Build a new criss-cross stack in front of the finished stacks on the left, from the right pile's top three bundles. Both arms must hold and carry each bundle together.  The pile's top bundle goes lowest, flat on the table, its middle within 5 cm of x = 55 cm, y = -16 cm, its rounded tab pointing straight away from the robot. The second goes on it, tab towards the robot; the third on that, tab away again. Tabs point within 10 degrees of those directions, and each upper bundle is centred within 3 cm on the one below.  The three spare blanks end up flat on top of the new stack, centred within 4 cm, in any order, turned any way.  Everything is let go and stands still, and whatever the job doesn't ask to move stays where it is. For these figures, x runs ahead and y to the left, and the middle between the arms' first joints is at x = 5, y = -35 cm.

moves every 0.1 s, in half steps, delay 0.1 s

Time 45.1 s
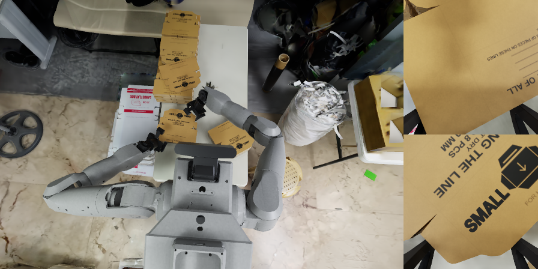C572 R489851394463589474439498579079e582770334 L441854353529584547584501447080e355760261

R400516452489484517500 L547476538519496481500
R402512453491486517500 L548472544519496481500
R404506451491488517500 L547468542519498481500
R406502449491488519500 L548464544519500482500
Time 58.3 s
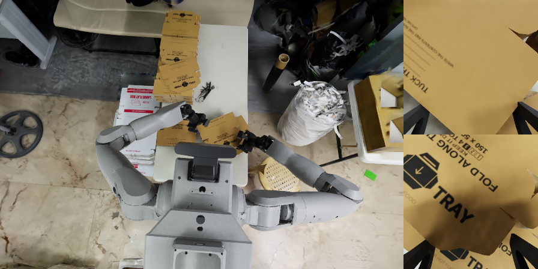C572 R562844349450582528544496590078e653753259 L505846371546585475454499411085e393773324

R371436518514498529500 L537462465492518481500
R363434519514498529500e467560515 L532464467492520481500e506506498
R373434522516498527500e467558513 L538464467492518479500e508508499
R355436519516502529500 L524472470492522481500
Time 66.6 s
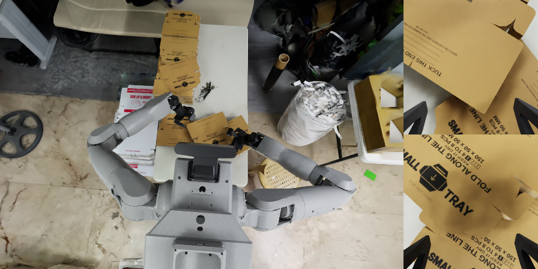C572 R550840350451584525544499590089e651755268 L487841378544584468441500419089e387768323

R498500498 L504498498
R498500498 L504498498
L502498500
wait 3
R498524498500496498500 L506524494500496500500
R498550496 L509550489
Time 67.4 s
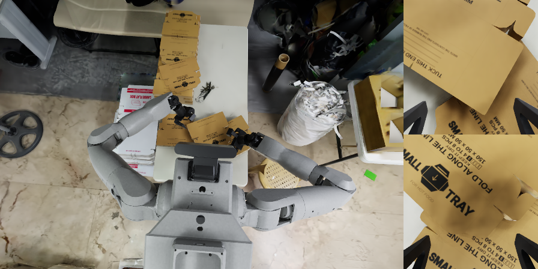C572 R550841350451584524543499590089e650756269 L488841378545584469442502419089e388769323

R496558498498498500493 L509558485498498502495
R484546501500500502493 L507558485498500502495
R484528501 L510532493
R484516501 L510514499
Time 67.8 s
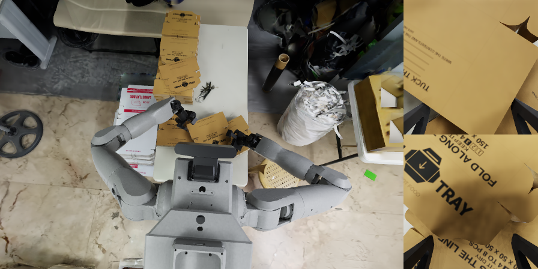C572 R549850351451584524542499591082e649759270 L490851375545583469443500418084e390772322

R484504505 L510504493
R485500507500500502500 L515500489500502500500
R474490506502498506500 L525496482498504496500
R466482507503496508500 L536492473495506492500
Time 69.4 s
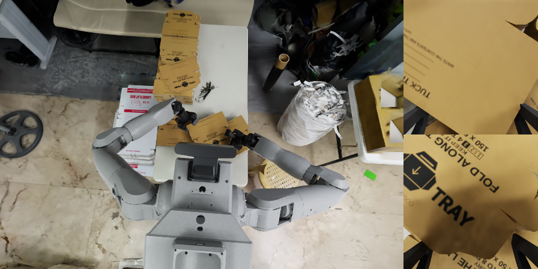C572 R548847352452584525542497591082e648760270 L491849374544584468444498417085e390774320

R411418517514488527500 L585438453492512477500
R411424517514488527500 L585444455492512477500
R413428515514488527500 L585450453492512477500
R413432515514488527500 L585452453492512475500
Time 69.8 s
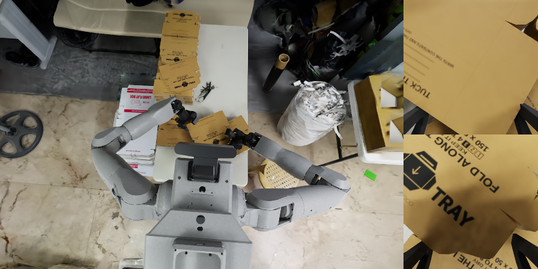C572 R548846352451584525542497591082e648760270 L491847374544584468444498417085e390773321

R413432513512488527500 L587452455492512475500
R413432513512488527500 L585452453492512475500
R413432515512488527500 L587452453492512475500
R413432513512488527500 L587452453492512475500
R413432513514490527500 L585454455492512477500
R413434513512490525500 L587454453492512477500
R409434513514490527500 L583454455492512475500
R405434513514490527500 L579454458494514476500
R393432516514494527500 L569456463494516476500
R381432517514498529500 L560458467494518476500
R365430517516502531500 L546462470494522478500
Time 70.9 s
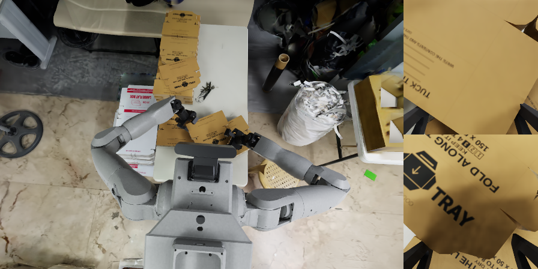C572 R546845352452584526544497590082e647761270 L489847375543584467443498418085e389772321

R359430519517504533500 L538462477494524478500
R377428520516500531500 L554464470494520476500
R375426524516502531500 L550468470494520478500
R367424524516506531500 L542470473494522478500
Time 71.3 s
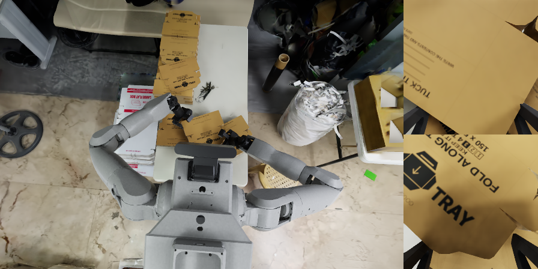C572 R537846351452582531550496587082e643767271 L482846378541584465437498422085e388770322

R378424526516504531500 L552468470494520478500
R376424530516504531500 L548470474494520478500
R376422534518508531500 L544476476496522478500
R362422533518514531500e435574509 L533478481496526478500
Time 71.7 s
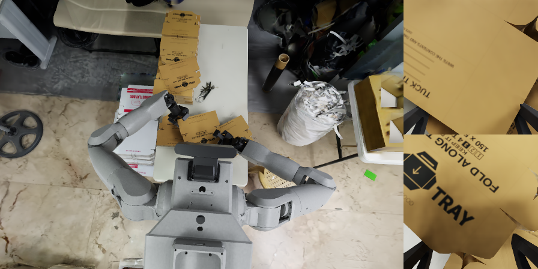C572 R527846351453581536556496582082e638774271 L475846382537585463432498427085e387769322

R382422531516506531500e449556510 L550476472494520478500
R384422533516508531500 L548480472494520478500
R385422539518512529500 L546484476496520478500
R373424540520516529500 L535484485498524478500
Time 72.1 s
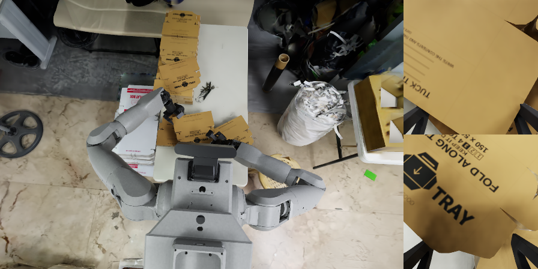C572 R517847350455580540563497578081e630783270 L467846385534586461426499433085e386767323

R369422542520516531500 L529486486496524480500
R375422546520516529500 L529488486496522480500
R379428545520518529500 L529498486496522480500
R379432547520518527500 L527506486496522480500
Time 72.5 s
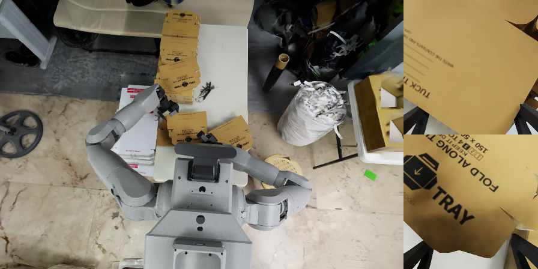C572 R502847350457577547571496571081e618794269 L456846390529587460419499441084e386765325

R384446551520518527500 L529524486497522482500
R396456554520518527500 L537534483497520482500
R422450554520514525500 L556524478497516482500
R436448555520512523500e458518523 L566524473495514482500
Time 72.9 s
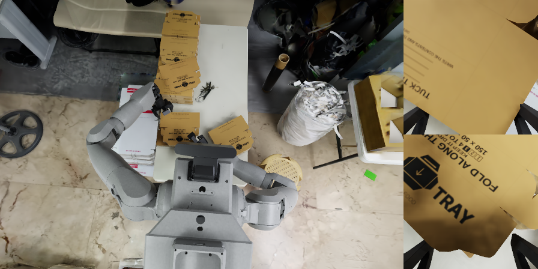C572 R489852349458575551576498565081e607802268 L447852393524588459415499448084e388765326

R442448559522510520500e462514527 L570526472494512480500
R443448561520510521500 L568530475494512480500
R449436560520508521500 L572520470494510480500
R450432558520508521500 L574516468494508480500
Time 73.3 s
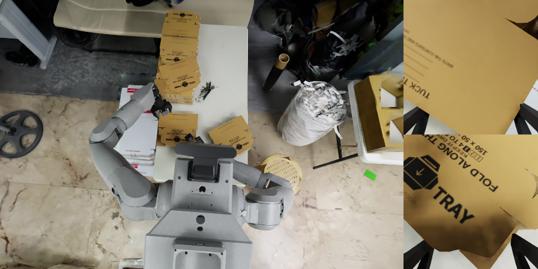C572 R486857350460575553578498563081e602804268 L444856395522589459413499450084e390767326

R452432558520508521500 L574518466494508480500
R454430556520508521500 L576516466494508480500
R460430553519506519500 L577514462492508481500
R464432555519506519500 L579514462492508481500e517510507
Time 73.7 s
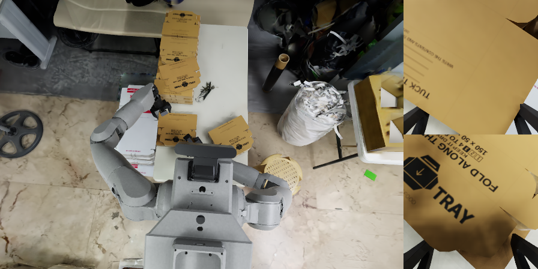C572 R485859350460574553578497562081e600805268 L444858395522589460413499451084e390767327

R466434555518506519500 L579514460492508481500e517508507
R466438553515506517500 L579512460493508483500
R468442551515506517500 L577514458491508483500
R468442551515506517500 L577514456491506483500
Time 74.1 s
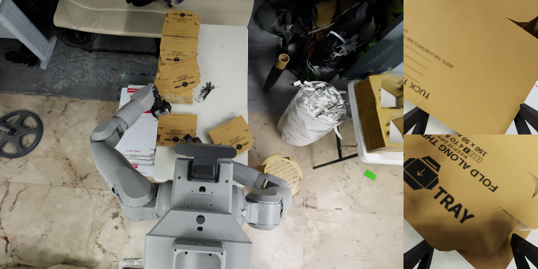C572 R484859350460574554578497562081e600805268 L443859396522589460413500451084e390766327

R468442551515504517500 L577514456491506483500
R470442550515504517500 L577514456493506483500
R468440551515506517500 L579514456493506483500
R468440551515506517500 L577514456491506483500
R468440551515504517500 L577514456491506483500
R468440551515504517500 L579512456493506483500
R468440551515506517500 L579514456493508483500
R468440551515506517500 L577514456491506483500
R481458540509502511500 L557510465493506489500
R492476529504502506500 L536506477497506492500
R495488514500500504500 L517504489500504496500
R500500504498500502500 L500502500502504500500
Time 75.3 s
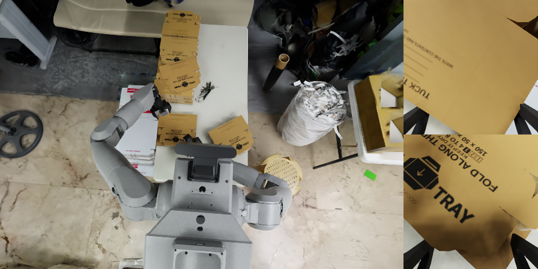C572 R484859350460575553578498562080e600805268 L443859396522589460413500451084e391766328

R500500494498500502514 L494498506502502500514
R499502486498500502511 L491496513502502500507
R503490486498500502508 L491482511502500500506
R503474490 L493470509
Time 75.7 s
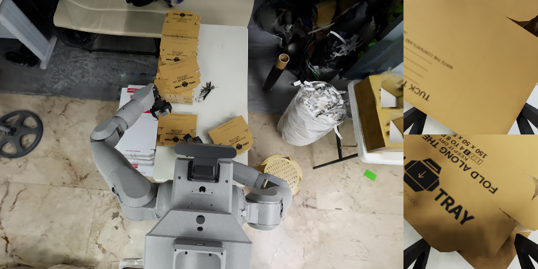C572 R484857350459574553578499562089e602804268 L444859396522589460412501453089e390765328

R542454493498494498500 L506432504500498500500
R578438498498488496500e589448515 L522394498500496500500
R601460504500488494500e604434518 L538390497502496496500
R605482514502490494500 L534412503504496498500
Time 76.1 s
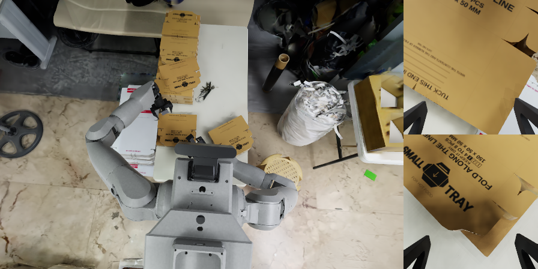C572 R493848347455575549574500568089e612798268 L449843394524588460413501451090e386761327

R593494509500490494500 L530434494500496500500
R560498501498492496500 L515458493
R556500498498492496500 L523464488498494502500e489472507
R562498497498490498500 L539462487498492500500e491472511
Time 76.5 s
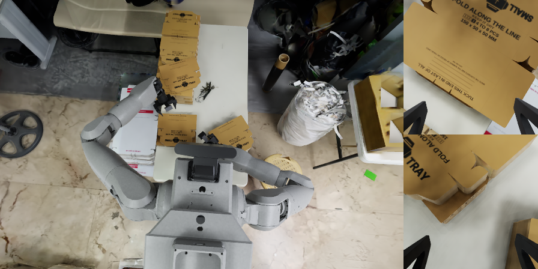C572 R507848348454577545569499572089e626787270 L455835392525588459415500448090e383757328

R578496502500490496500 L549450490502492500500
R573500510502494494500 L538456501504494498500
R567500509502494496500 L542484493500494498500
R564498503500490498500 L549506484498492500500
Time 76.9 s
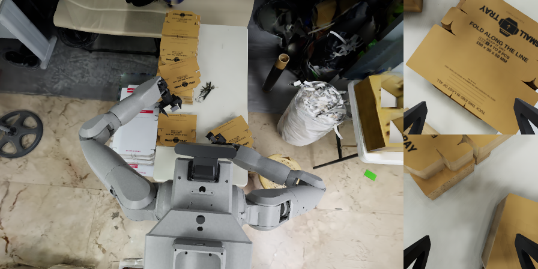C572 R520848348453578541564499576089e635778269 L464827390528588461417502444090e384755330

R576498500498490496500 L562512477498492500500
R569500507500494494500 L552512478
R567500507500494496500 L552518478498496500500
R567498505500490498500 L555524482498492500500e519512509
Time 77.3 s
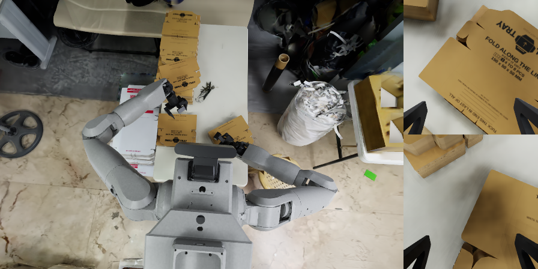C572 R532847348451579537559499581089e643769267 L475829387531587461420501440090e386757331

R578500502500490496500 L562528477498490500500
R569502505500496494500 L545520480
R567500507500494494500 L551514484500496498500
R564498501498490498500 L555520484500492498500
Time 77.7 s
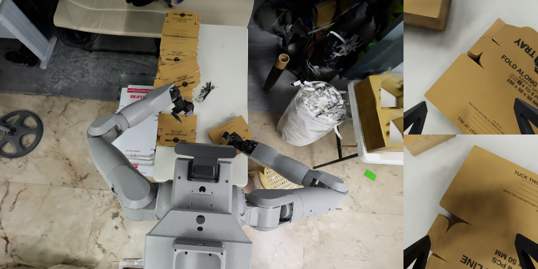C572 R544848348450580533554498584089e648761265 L485834383533586462424501435090e391760332

R576498502498490498500 L563526479498492500500
R571502507500496494500 L548522478
R571502507500494494500 L552522478498496498500
R566500501500490496500 L555522482500492498500
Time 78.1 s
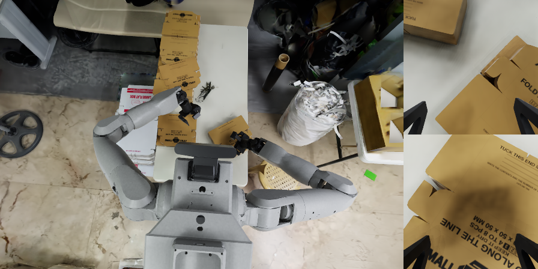C572 R557847348449581529548499588089e652753263 L496838380536585463427501432090e396764333

R574498502500490498500 L562526477498492500500
R567500505500494496500 L543520483e528530496
R569502505500494494500 L553518482498494498500e532532496
R566500503498492496500e511480483 L555522480498492498500
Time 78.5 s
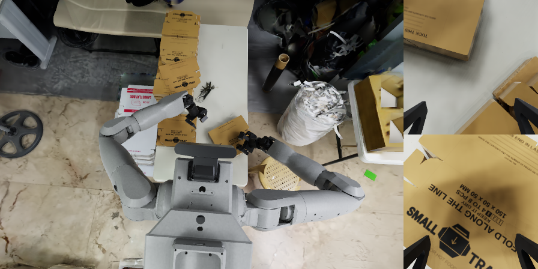C572 R569847348449582525542498591089e655748261 L507840376539585464430502428090e401769333

R562498501498492498500e509482483 L553526480498492500500
R560502503500494496500 L545522482498494500500
R539510491 L529512490
R528506494 L519510492
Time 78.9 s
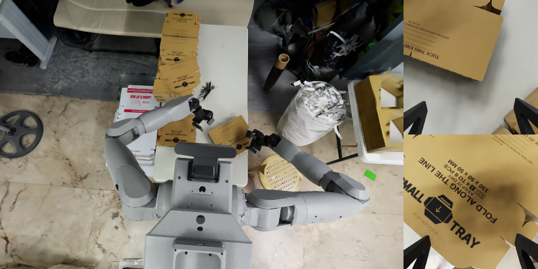C572 R580846349449584521537498593089e656745259 L517844373542584464433502426090e406773333

R524500498500496500500 L518510497500496502500
R526500498 L518512497
R528502502 L515512493500496502500
R524502500500498498500 L515510493
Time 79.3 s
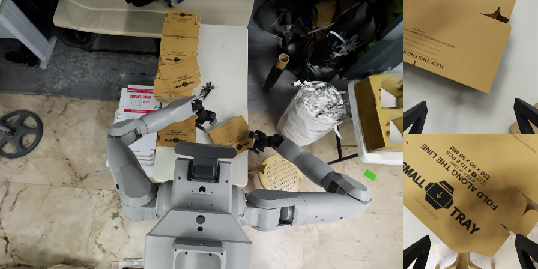C572 R583847348448583520535499594089e657743258 L520845372542584466435501424090e408774333

R518500501 L512508495
R516500501 L510508497500498500500
R518500503500498498500 L510508497
R516500501 L508510497
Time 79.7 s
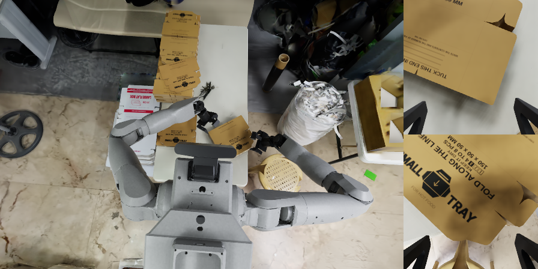C572 R586847348448584519533499594089e657742257 L523846371543584466436501423090e410775333

R508498503 L504508500
R504498502 L500504502
L496504502
L494504502
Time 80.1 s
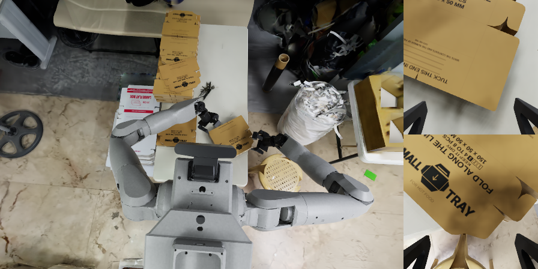C572 R587847348449584519532499595089e657742258 L523847371543584466436501423090e411776332

L494504502
L494504502
L496504502
L496502502
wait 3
R498526498498498500500 L498530496498498500500
R498552496 L497558490498496500500
R496548496 L495554486
R482540495500498502493 L506546479498500500494
R482542499500498502493 L515538493500502498494
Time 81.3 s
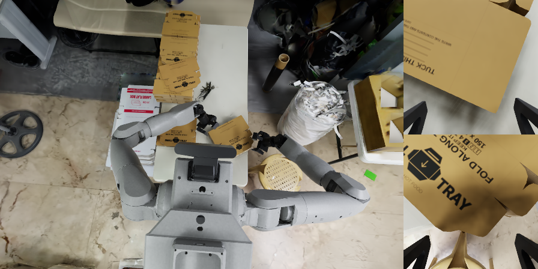C572 R587854348448584518531499595087e656746259 L521857368542584466439499421087e412779331

R486534503500500500495 L520524496
R482520499 L518510497
R474502500500498504500 L519496492
R474496504 L523492488500502496500
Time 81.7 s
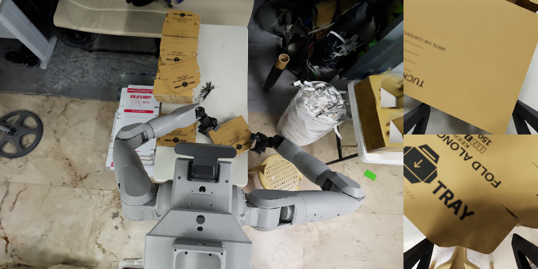C572 R586858349448584518531499595082e655749260 L524860368543584466438500422084e415781330

R466490505502498506500 L533486479498504494500
R454486506503496508500 L540484471495504492500
R435476509505494514500 L549478464495504488500
R413464513508492521500 L563470455493506485500
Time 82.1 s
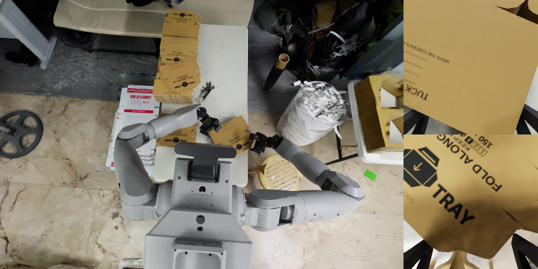C572 R585858349449584518531499595082e654749261 L526860368543584466439500421084e416781330

R403460512508490525500 L570466448493508483500
R393454512510488527500 L580458444492510481500
R399452514510488527495 L576454450492512479495e528518494
R403450518510490527495 L575450458494512478495e526516496
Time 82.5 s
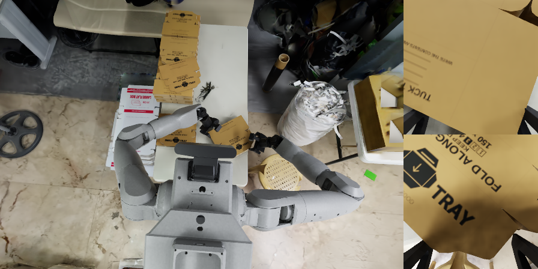C572 R585858349449584518532499595081e654749261 L526860368543584466440499420084e416782329

R405440519512488527500 L575442460494510478500
R407432521512488525500 L578430466496510478506
R408432523512484525500e493516509 L575428460496506478500
R408434527512480525500e489520513 L573430456496502478500
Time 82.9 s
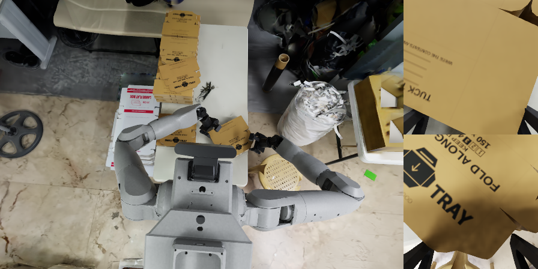C572 R585856349449584517531499595079e654750261 L526859367543584466440498420084e414783328

R408446533512470525500 L568436449496492476500
R406458531510462525500 L563440439496484478500
R404462534508458525500 L563444435496478476500
R402462534506458526500 L564440441498478476500
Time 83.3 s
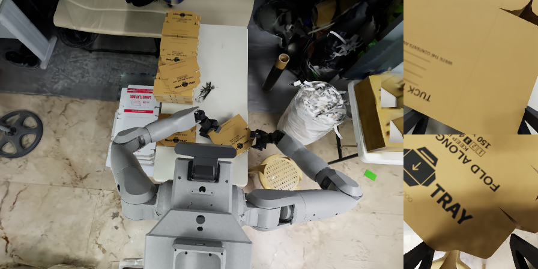C572 R586855353446584509515499599078e653752264 L525858362547584473453499412083e409784323

R400462534506458526500 L566438445500478476500
R398464534506460526500 L569434453502478476500
R398470530504460526500 L571434456504478476500
R395476522504460524500 L571436460504480476500
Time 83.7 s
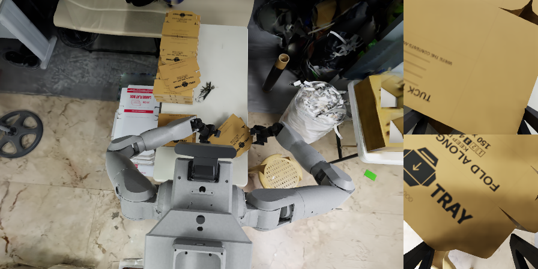C572 R586855360445583497494499600078e649756272 L524858355552584484472499404083e403788314

R397474514504472524500 L572438472506490475500
R398476504502480524500 L573436480506498473500e515520481
R400478500500482524500 L575432488506498473500
R402482498500484524500 L573436490506500475500
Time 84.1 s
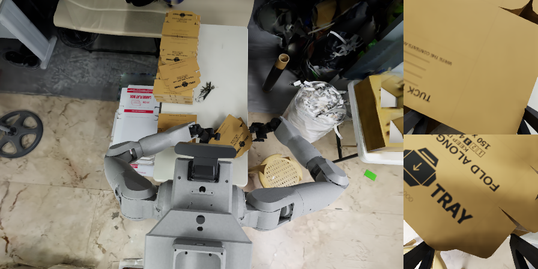C572 R585856363446583491484499599078e647759276 L524859351553584490482499402083e400791308

R401484492500486524500 L574442492506504475500
R403484487500490524500 L572440496506508475500
R403484485500490524500 L572442498508508475500
R402486484500490522500 L572442498508508477500
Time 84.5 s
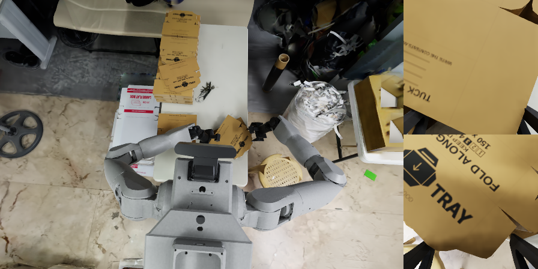C572 R584857363446583490482500598078e646760278 L524860350553584490484499401083e400792306

R403484487500490522500 L572442498506508477500
R403482487500490522500 L572442498508508477500
R403482487500490522500 L572442498508508477500
R405482487500490522500 L572442498506508477500
R405482487500490522500 L572442498506508477500
R403482487500490522500 L572442498508508477500
R403482487500490522500 L572442498508508477500
R405482487500490524500 L572442498508508477500
R405482487500490522500 L572442498508508477500
R425488492501492516500 L554458498505506484500
R447496494501496510500 L538472499505502490500
R474500498502496504500 L522486500504502494500
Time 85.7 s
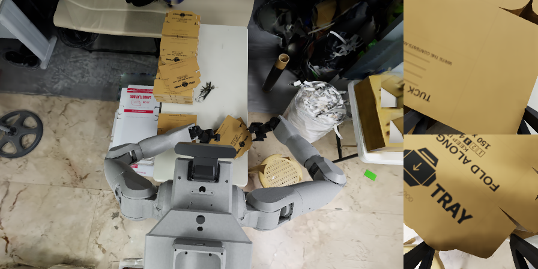C572 R585858363446584490482500598078e646760278 L524860350553584491484499401083e400792306

R500504502502496498500 L506500500502500498500
R494502500 L506496502
R502504500500500500512 L500500502502500496514
R516506501500502498513 L492504501500500498508
